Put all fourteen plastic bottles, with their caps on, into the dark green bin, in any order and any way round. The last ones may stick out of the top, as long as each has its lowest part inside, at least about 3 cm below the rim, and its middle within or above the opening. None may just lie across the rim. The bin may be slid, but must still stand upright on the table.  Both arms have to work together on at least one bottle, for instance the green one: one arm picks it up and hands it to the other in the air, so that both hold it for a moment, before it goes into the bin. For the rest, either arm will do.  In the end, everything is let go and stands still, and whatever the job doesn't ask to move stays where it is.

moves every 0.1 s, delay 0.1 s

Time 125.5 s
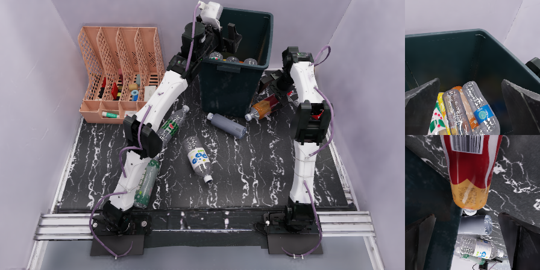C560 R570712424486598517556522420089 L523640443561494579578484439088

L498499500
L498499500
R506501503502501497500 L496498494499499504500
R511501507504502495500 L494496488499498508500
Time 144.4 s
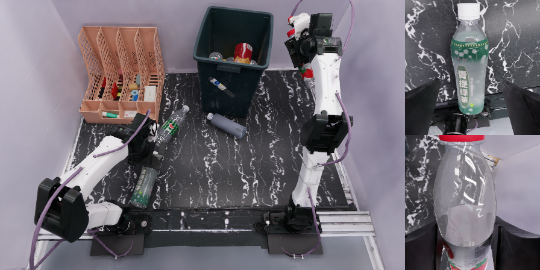C560 R594663443503562579589463525053 L447713348505597524598500480088

R466357501549505514490
R465357498550503516490
R461362494549501522490
R459364490549500526490
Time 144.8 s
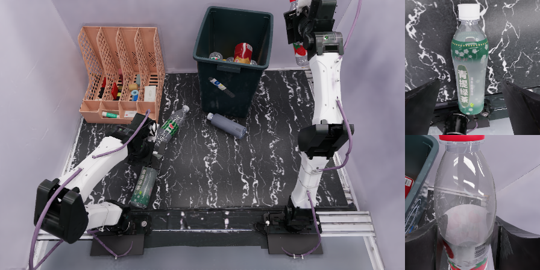C560 R582633446500530596594469510053 L447713348506597525598500480088

R450379490545496535490
R442396490540493542490
R434440500525490544490
R430474507513488543490
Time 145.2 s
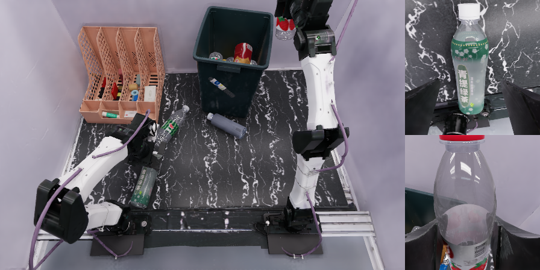C560 R564607446492495600600496508053 L447713348506597525598500480088

R438519518498490532490
R448556528486493521490
R464583532478496509490
R474596530474498501490
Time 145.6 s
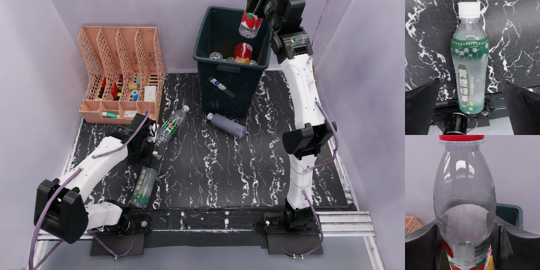C560 R542613450482493598595525520053 L447713347505597524598500480088

R486597524473499497490
R492591518475499495490
R499579513478499495490
R502568510482499495490
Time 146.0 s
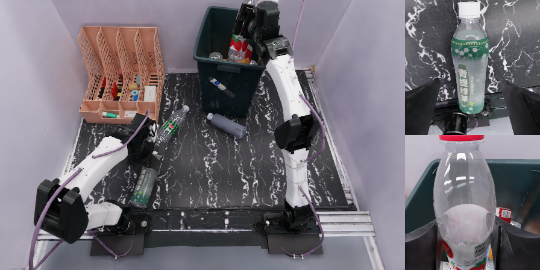C560 R536644458481522596595527513053 L447713347505597524598500480088

R504545506488499496490
R503524504494499498490
R503505502
R504494502
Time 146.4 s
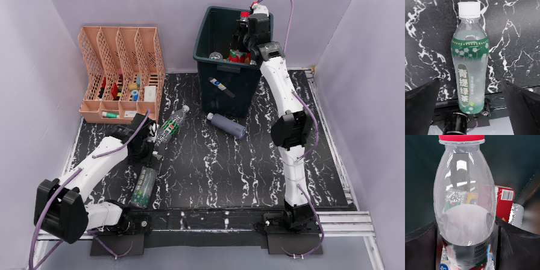C560 R535663460481539590596525510053 L447713347505597524598500480088

R504491502503500500530
R504491502503500500530
R504491502503500500528
R504491502
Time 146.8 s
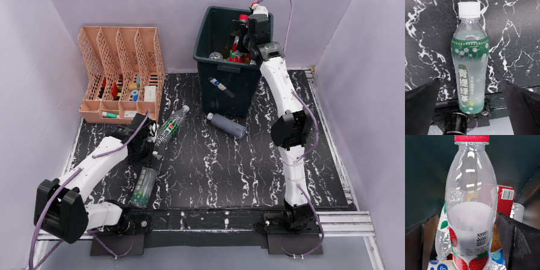C560 R535663460481539590596525510081 L447713347505597524598500480088

R504491502
R504491502
R503491502
R502491501
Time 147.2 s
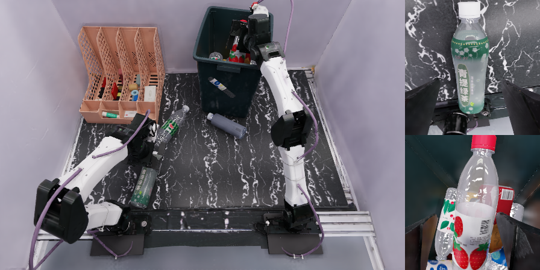C560 R536663460481539590596525510082 L447713347505597524598500480088

R501492501
R500493500
R500494499
R500495499
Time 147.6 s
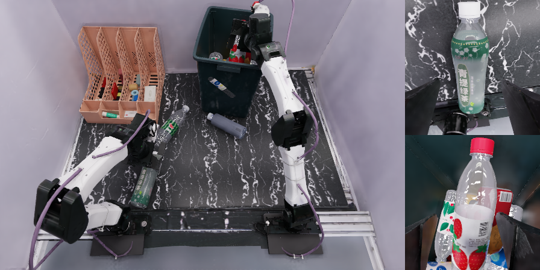C560 R536662461481537591596526510082 L447713347505597524598500480088

R500496498
R500497498
R500497498
R500497498
R500497498
R500497498
R500497498
R500497498
R500498498
R500498498
R500498498
R500498499
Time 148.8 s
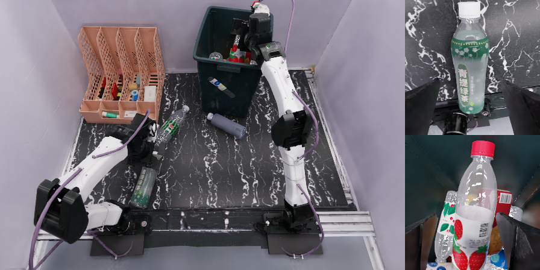C560 R536662461481537591596525510082 L447713347505597524598500480088

hold
hold
hold
R497494496501497498500 L501512504
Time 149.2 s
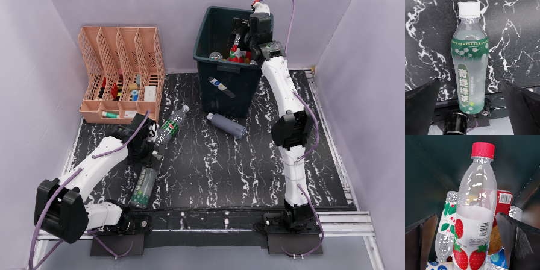C560 R536661461481536591596525510082 L447713347505597524598500480088

R495487492503495496500 L503524507
R489469480506490492500 L504541511
R484453469510487489500 L504554512
R486443454511484487500 L504549514
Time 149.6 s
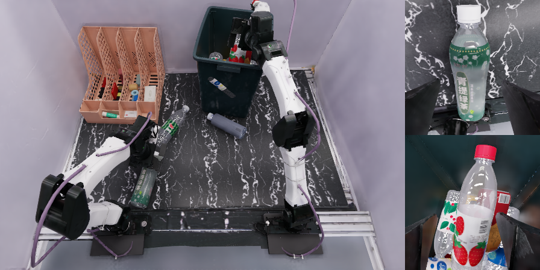C560 R536657458479535591597521514082 L447719348505597523598500480088

R488441443511482485500 L505539516503500498500
R501451430507482485500 L505521516505500498500
R515464423504483484500 L503511513505500498500
R527492418497486485500 L501506508503500499500
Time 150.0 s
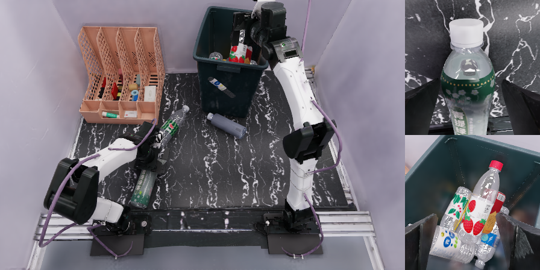C560 R536636439469528591595507531082 L448730350504597522598500480088

R534510418493488486500 L499506503
R540533424490490486500 L498506500
R540548430489491485500 L498506499
R527574447487487484500 L498506499
